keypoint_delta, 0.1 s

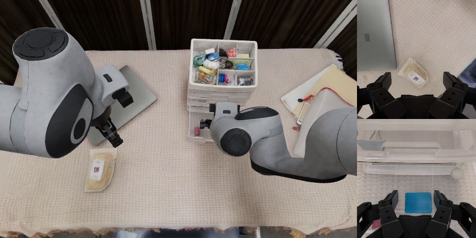R 138 819 293, 2 88 47, 100 0 -4, 59. L -189 578 191, -2 100 -4, 62 -2 -79, 85. Camera 855, 0 94 35, 100 1 0

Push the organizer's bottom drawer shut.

R501496499496501500504501499 L500500500497500503503500496
